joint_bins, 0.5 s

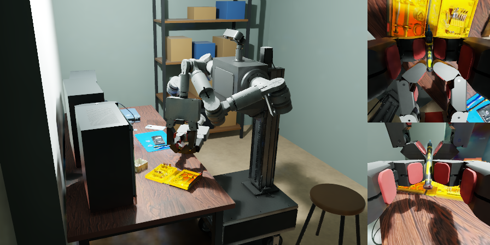R joints -31 106 -57 -82 137 -76 -44, 396 165 103, 58 81 -8, 81 -58 -1, 2. L joints -156 -104 151 -88 -53 127 -133, 417 190 109, 11 12 -99, 74 -68 0, 3. Camera 935 1680 852, -32 -88 -34, -94 34 0

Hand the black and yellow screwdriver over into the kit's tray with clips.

127 128 128 124 128 125 126 38 127 128 128 129 128 128 128 0
